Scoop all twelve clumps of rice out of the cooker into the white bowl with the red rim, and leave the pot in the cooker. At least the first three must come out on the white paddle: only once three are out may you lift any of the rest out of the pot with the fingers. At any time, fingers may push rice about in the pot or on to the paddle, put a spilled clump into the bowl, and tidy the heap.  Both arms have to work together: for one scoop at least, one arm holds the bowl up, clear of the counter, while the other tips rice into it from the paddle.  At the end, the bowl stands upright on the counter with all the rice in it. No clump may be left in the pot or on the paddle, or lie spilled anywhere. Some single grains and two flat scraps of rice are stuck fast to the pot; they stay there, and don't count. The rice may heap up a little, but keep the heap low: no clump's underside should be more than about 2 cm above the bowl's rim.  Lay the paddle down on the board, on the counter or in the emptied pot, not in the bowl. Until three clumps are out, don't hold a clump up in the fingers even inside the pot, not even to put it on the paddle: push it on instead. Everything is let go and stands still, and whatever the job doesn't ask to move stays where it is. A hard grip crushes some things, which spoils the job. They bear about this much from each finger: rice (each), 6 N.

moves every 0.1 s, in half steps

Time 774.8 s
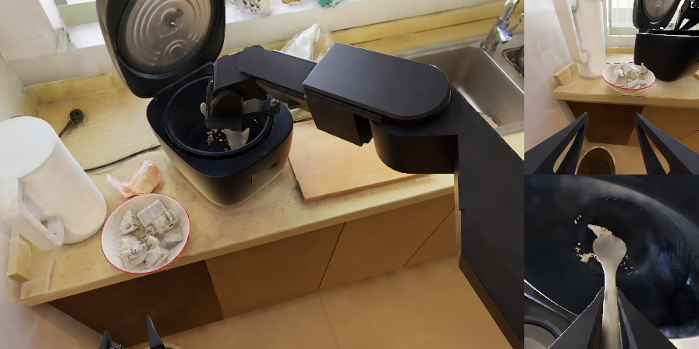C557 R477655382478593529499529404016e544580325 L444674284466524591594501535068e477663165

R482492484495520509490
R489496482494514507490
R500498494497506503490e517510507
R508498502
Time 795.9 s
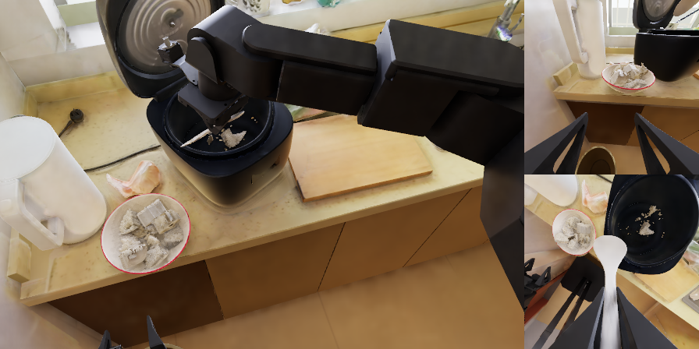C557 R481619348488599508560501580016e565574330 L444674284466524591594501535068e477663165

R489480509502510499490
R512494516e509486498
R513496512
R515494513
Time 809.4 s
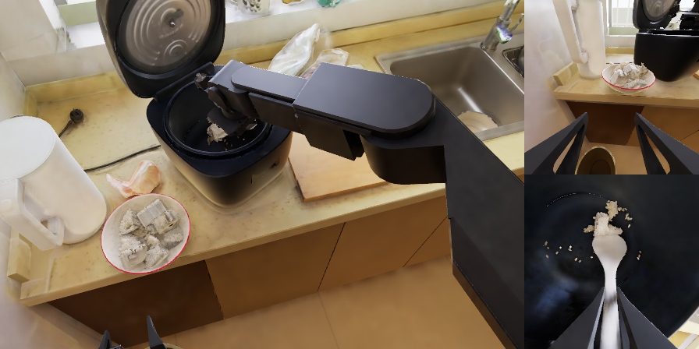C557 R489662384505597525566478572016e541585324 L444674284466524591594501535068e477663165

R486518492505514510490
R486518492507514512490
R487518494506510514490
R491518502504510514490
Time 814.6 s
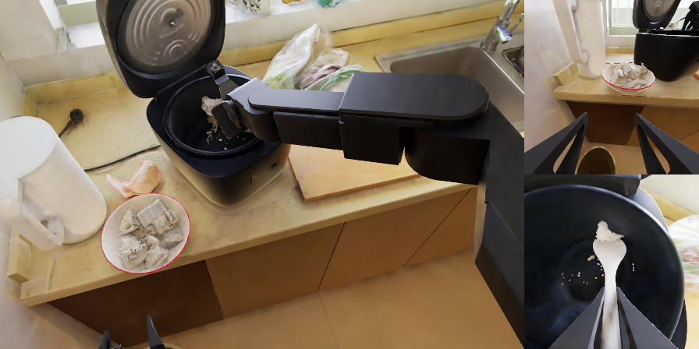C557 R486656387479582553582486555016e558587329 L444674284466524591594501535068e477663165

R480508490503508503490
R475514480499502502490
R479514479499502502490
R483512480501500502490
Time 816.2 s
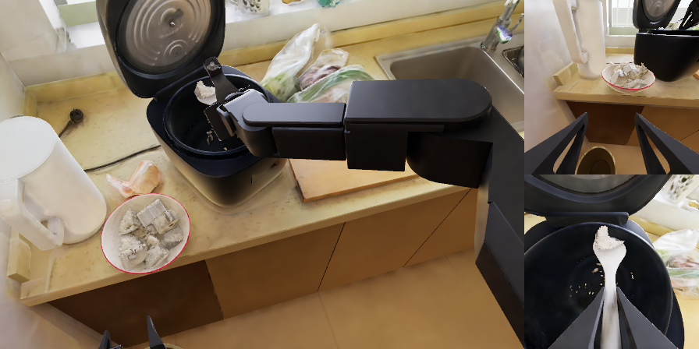C557 R482649386473570566585485550016e560588330 L444674284466524591594501535068e477663165

R501504498
R501506498
R501508498
R502510492511500505490
R503512488521500512490
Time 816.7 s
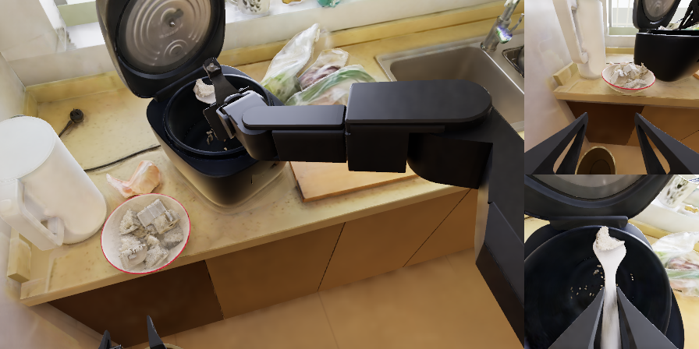C557 R482648385471565571586484549016e561589330 L444674284466524591594501535068e477663165

R510510488516498511490
R515504492503498503490
R512498489505496504490
R506496485507492504490
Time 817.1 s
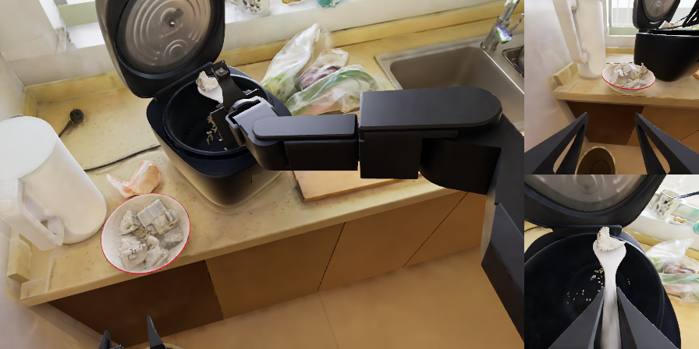C557 R484646385467557576586484549016e566592330 L444674284466524591594501535068e477663165

R509502478505492506490
R510510474505496504490
R509514467503496503490
R505520462501494502490
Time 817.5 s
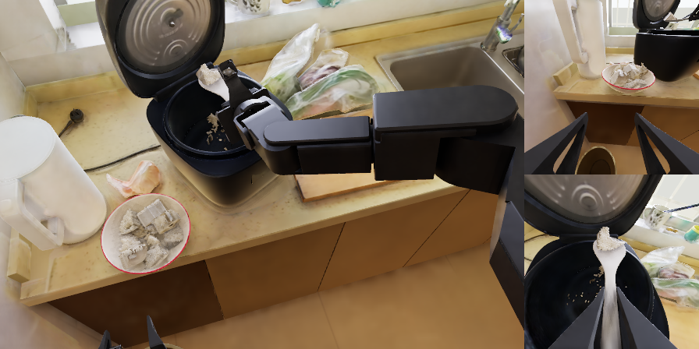C557 R486641384464549579585484549016e571592330 L444674284466524591594501535068e477663165

R505526454499484502490
R502530449496476501490
R504530445496472499490
R502526442498468499490e549518496
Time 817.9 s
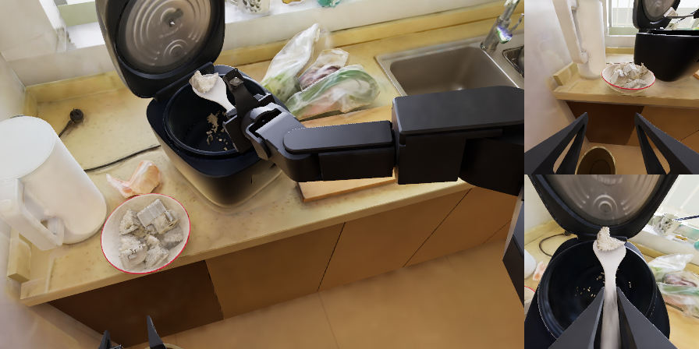C557 R486640377450546574577484562016e578592330 L444674284466524591594501535068e477663165

R488528405496462499490e543522496
R478532375494462500490
R459534348492456498490
R454536341492454498490
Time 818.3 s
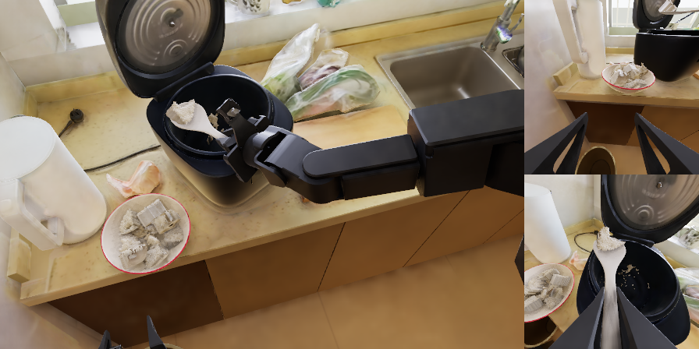C557 R482640360435544561561483577016e583593330 L444674284466524591594501535068e477663165

R461554355493462496490e487542496
R464570365493470496490e474560495
R465608375487482494490
R458616378490484493490
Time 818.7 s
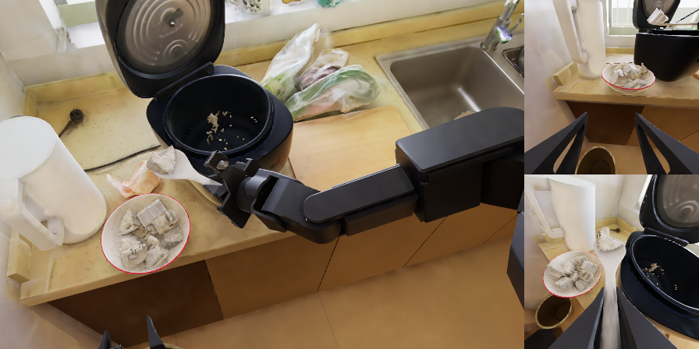C557 R476648340426545550547482587016e580600329 L444674284466524591594501535068e477663165

R460620386488486490490
R467620399489490488490
R475608428484492475490e445554482
R483600451478490460490e446520491
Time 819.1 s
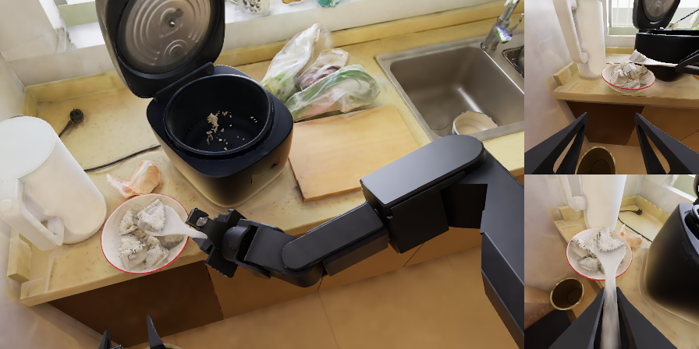C557 R470668323428558539537484591016e568610327 L444674284466524591594501535068e477663165

R483548479474496455490
R485518485467500449490
R473484486466502459490
R468476487463508462490
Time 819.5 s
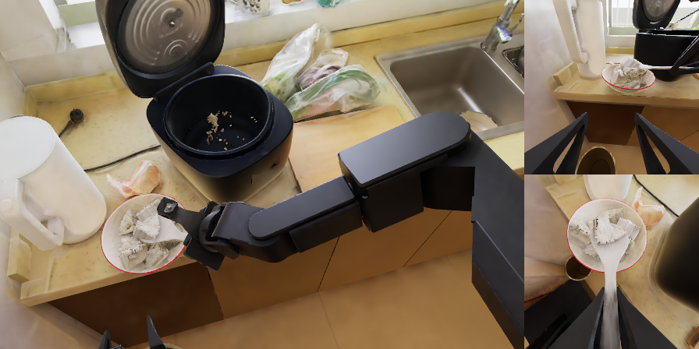C557 R468669321452585523535495593016e559601328 L444674284466524591594501535068e477663165

R464474488460512466490
R461476491461516470490e439486487
R460478495459524476490e444502484
R457480496456532481490
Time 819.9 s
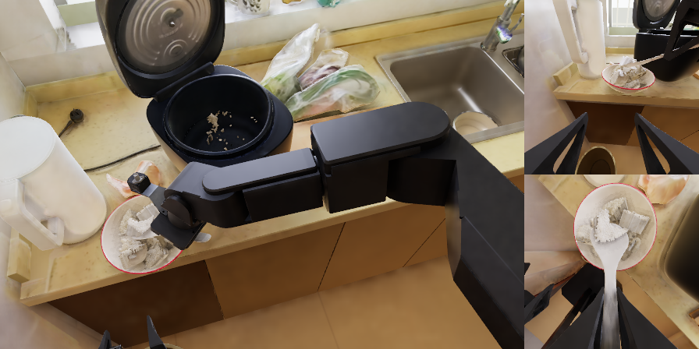C557 R462662321473596501548513587016e549595326 L444674284466524591594501535068e477663165

R457478498457536483490
R458474500458538486490
R469434506478524489490
R483396510498510493490
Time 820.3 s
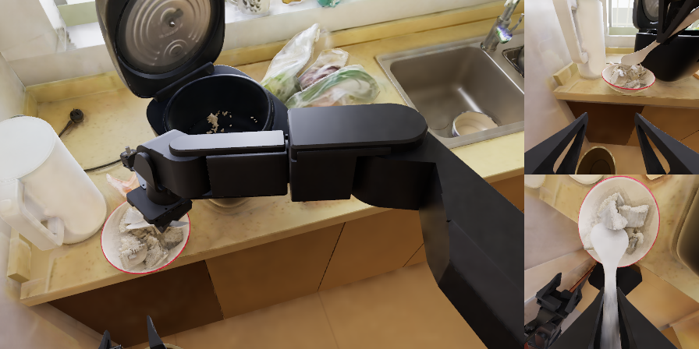C557 R458652323481597485567524570016e542591324 L444674284466524591594501535068e477663165

R491368508509498496490
R496370501513492499490
R523400513512490495490
R550422537514490494490
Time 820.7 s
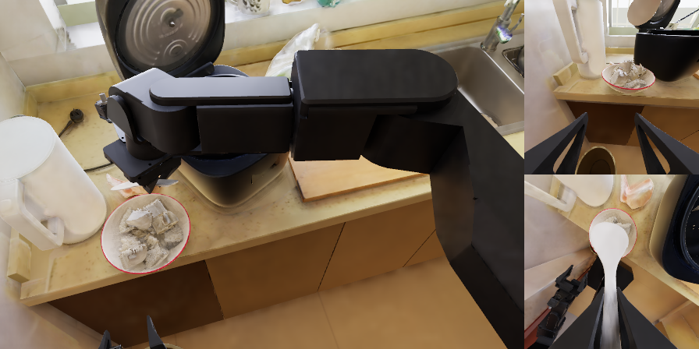C557 R459627327483598494565516575016e544572324 L444674284466524591594501535068e477663165

R580452575517496492490e566426509
R597476590515498492490e577438508
R601486590515498490490
R594488584515496490490
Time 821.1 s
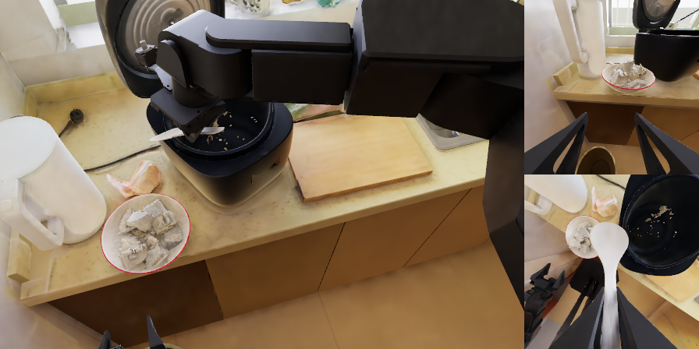C557 R474619344485599505563506577016e556561326 L444674284466524591594501535068e477663165

R558500544507498492490
R522508511
R498518487
R496518486
